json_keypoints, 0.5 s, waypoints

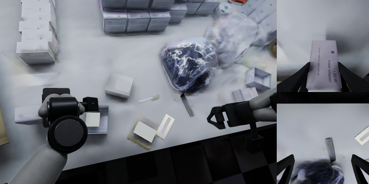R 301 -179 139, -1 1 -100, 0 100 1, 89. L 411 355 92, 5 35 -93, -100 2 -5, 41. Camera 295 210 608, 27 -24 -93, -18 -96 19
{"right": {"points": [302.6, -180.7, 259.0, 301.6, -233.4, 138.3, 301.4, -124.5, 139.8]}, "left": {"points": [404.9, 312.7, 203.9, 381.0, 355.3, 90.2, 441.6, 354.3, 93.2]}}

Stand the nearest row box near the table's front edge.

{"right": {"points": [301.6, -180.7, 257.0, 300.6, -233.4, 136.3, 300.4, -124.6, 137.8]}, "left": {"points": [332.7, 315.3, 208.6, 325.2, 358.1, 96.3, 345.2, 358.0, 96.6]}}
